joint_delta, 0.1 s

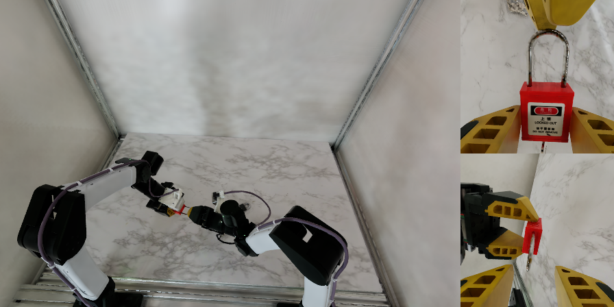R joints 50 107 39 51 -18 63, 271 83 105, 37 88 -29, 22 -39 -89, 37. L joints -11 100 68 -53 29 98, 300 154 92, -3 -50 -86, -93 32 -16, 38. Camera -86 -49 825, 67 2 -74, 5 -100 2

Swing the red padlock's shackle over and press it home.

R501441525351508120499 L499498507497471285462
